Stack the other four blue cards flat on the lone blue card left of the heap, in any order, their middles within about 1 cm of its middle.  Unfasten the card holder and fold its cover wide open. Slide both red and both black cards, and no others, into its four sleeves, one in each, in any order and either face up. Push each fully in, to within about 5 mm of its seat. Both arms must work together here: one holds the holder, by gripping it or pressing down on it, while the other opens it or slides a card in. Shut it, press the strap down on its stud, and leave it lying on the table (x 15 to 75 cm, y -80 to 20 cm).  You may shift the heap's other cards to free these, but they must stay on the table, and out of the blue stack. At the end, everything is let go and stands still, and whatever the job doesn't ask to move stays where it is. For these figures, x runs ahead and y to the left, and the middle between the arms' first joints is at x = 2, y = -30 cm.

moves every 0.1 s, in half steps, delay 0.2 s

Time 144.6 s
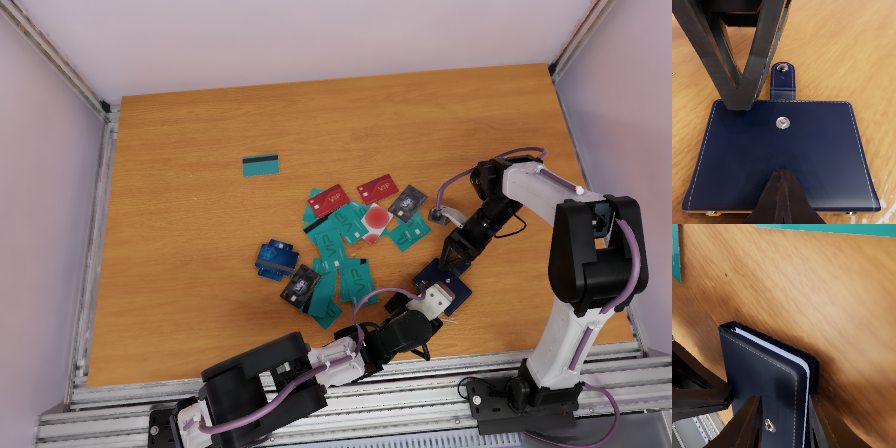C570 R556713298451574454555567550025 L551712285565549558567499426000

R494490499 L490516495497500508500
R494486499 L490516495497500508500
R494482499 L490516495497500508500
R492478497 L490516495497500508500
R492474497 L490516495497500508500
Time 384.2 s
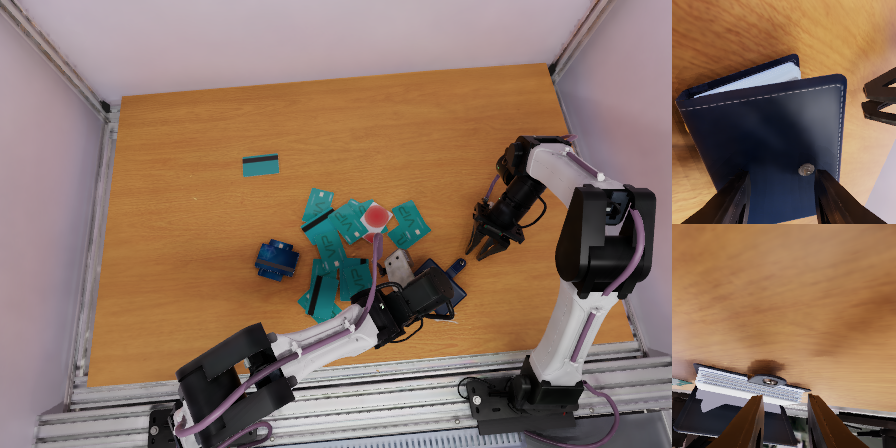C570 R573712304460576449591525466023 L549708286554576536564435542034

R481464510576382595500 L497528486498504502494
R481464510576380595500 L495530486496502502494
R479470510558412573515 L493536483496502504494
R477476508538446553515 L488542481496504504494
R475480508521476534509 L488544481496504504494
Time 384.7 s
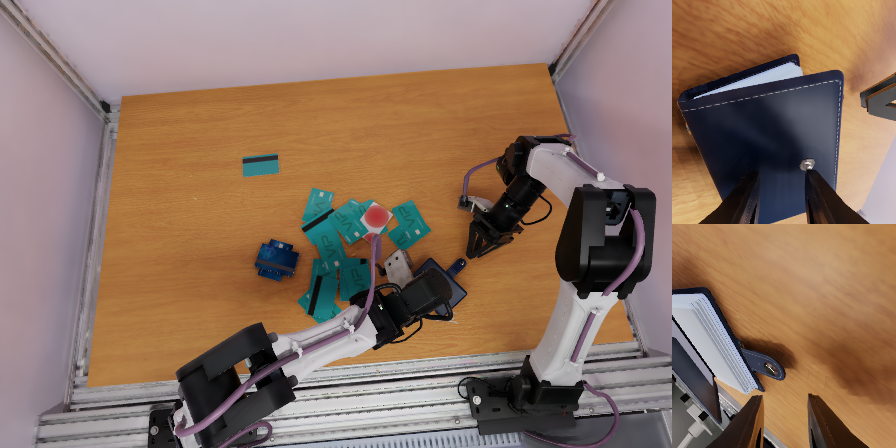C570 R572712304460576449567563541028 L550708286555575536563434541023

R477480508514490525500 L486544481496504504494
R477480508508498519500 L488542481496502504494
R477478506507502517500 L488540481496504504494
R475478506505504516500 L489538483496504506495
R477478506505504516500 L489534483496502506495
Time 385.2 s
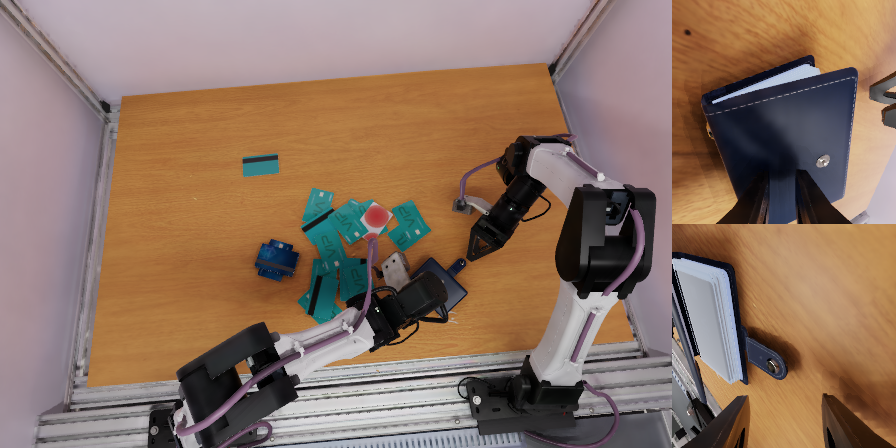C570 R572712304460576449555565553038 L548711285556575537562433541013

R477478506505504514500 L491532483496504506495
R479480506505504514500 L491530483496504504495
R484480505503504510500 L491530483496502504500
R490482503503504506500 L491530483496502506500
R494486501 L493524485496502504500
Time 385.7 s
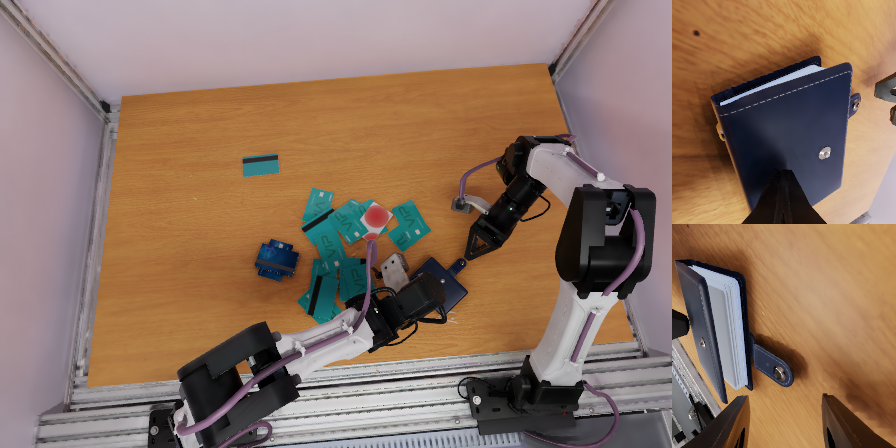C570 R570711305455574451552567553038 L548712285555575536563434541000

R498488500 L495520488496502504500
R500488500 L493518487496502506500
R502492498 L493518487496502506500
R502496498 L493518487496502506500
L493516487496502506500
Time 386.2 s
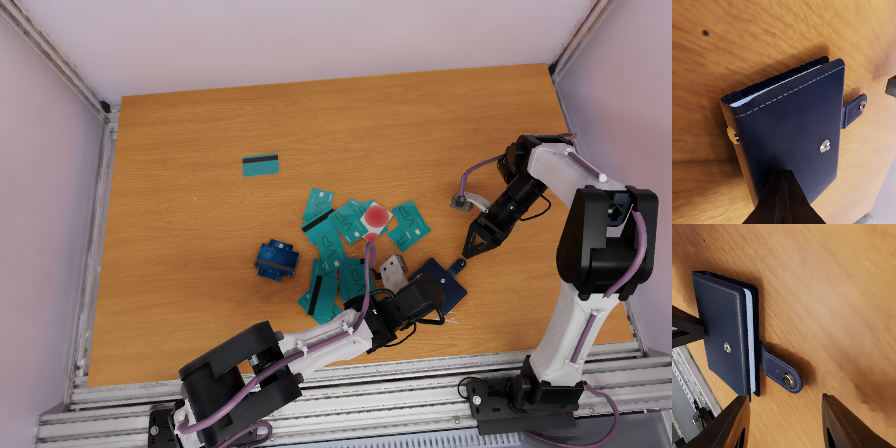C570 R569709305453574453552567553038 L548713285556574536562433541000

L493516487496502506500
L493516489496502506500
L493516489496502506500
L493516489496502506500
L493516489496502506500
L493516489496502506500
L493516489496502506500
L495514490497502506500
L495512492
L495512492
L495512492
L495512492
L495512492
L495512492
L495512492
L495512492
L495512492
L495512492
R501510492498508500500 L495512492
R499520484498518502500 L495512492
R497524486500518502500 L495512492
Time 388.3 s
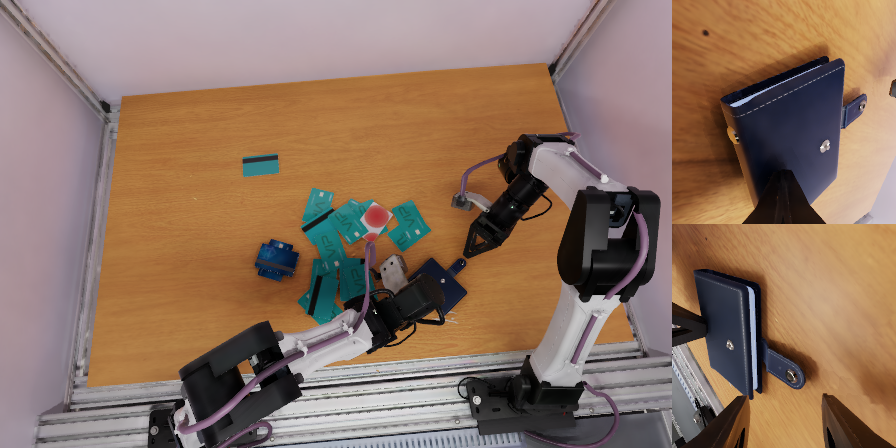C570 R570709305453574452552567553038 L548713285556574537562433541000

R496520502508514503500 L495512492
R490510521516510503500 L495512492
R486504523516508505500 L495512492
R484502519516506505500 L495512492
R483504517514506505500 L495512492
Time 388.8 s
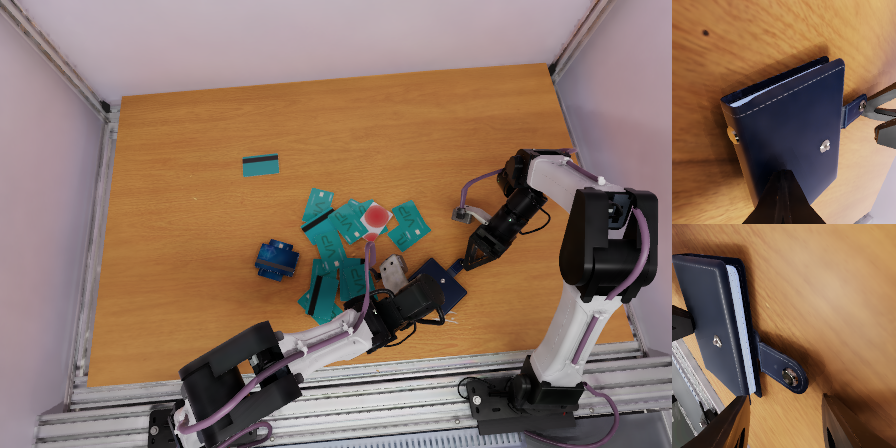C570 R570714299453572450556569546038 L548713285556574537562433541000

R479504514514504505500 L495512492
R479504512514504505500 L495512492
R475502508512504505500 L497512492
R473502506512502505500 L495512492
R473500508512502505500 L495512492
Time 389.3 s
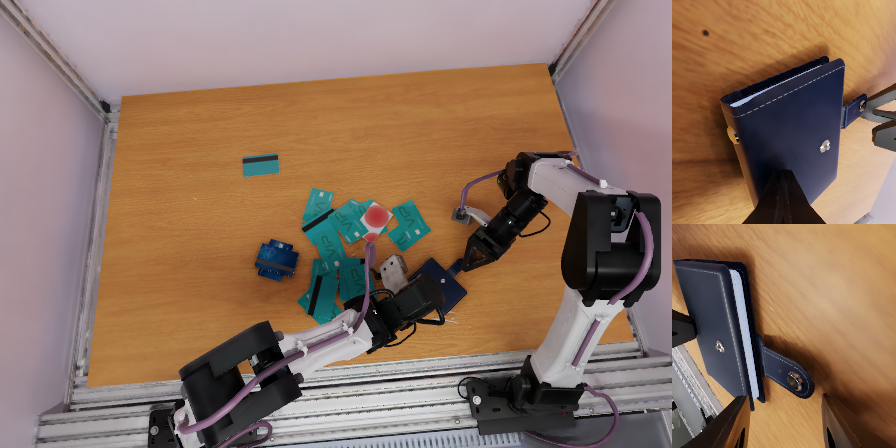C570 R569714298451573452557568545037 L548713285556574537562433541000

R473496508512502505500 L495512492
R473494508512502505500 L495512492
R475492508512502505500 L495512492
R477488510511502507500 L495512492
R481484512509504507500 L495512492
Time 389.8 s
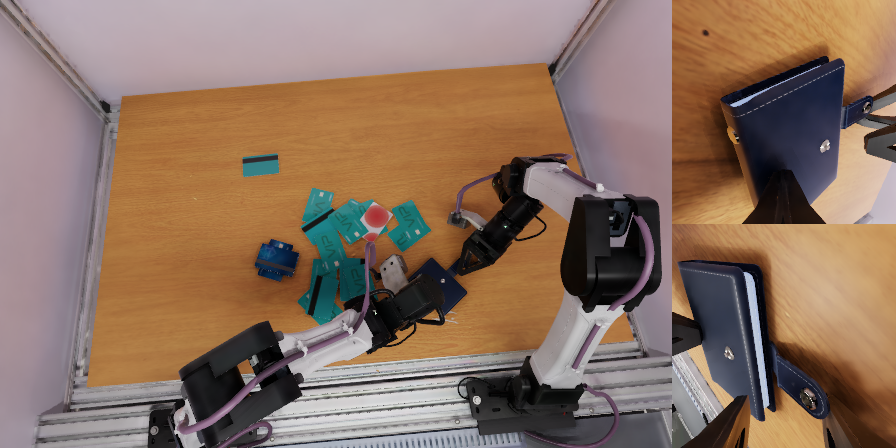C570 R566714296452574452558568546037 L548713285556574537562433541000

R483480513509504507500 L495512492
R481476512509504507500 L495512492
R479470508509502507500 L495512492
R477464506509502509500 L495512492
R474460500507502509500 L495512492
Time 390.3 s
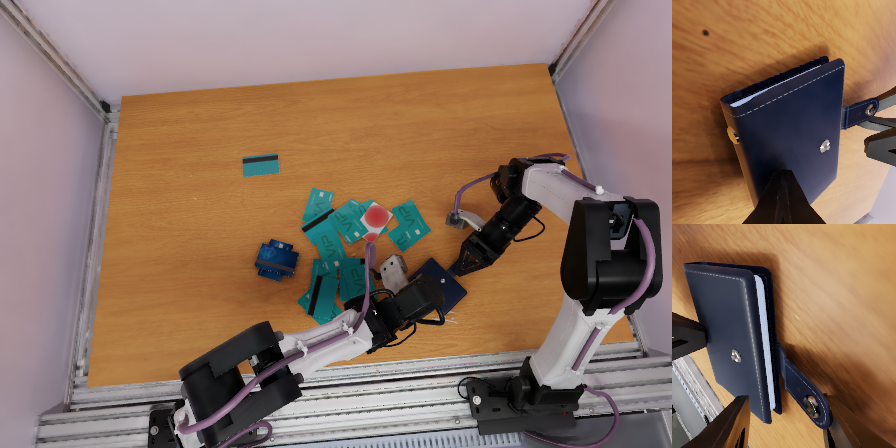C570 R566712297453575453558566547037 L548713285556574537562433541000

R472458496505504508500 L495512492
R467460489503504508500 L495512492
R463462485501504508500 L495512492
R460470480501504508500 L495512492
R458476480501504508500 L495512492
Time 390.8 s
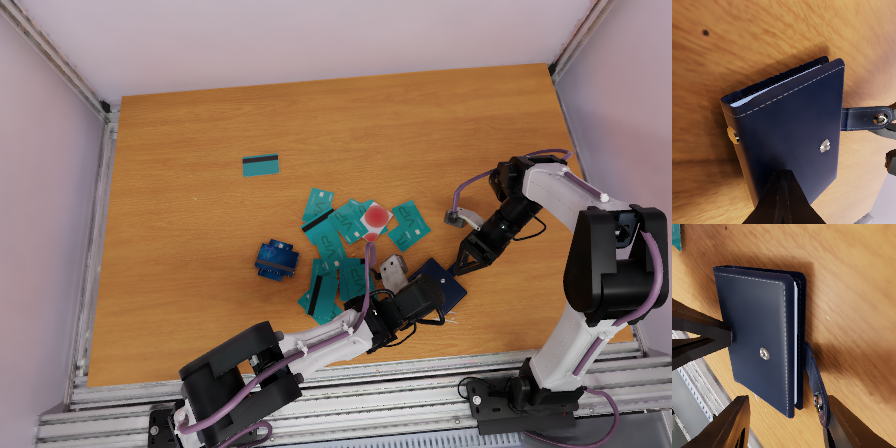C570 R563708295453575454558566549037 L548713285556574537562433541000

R460484480503504508500 L495512492
R461492487505506508500 L495512492
R464500495507506509500 L495512492
R464502497505506508500 L495512492
R464506495503504510500 L495512492
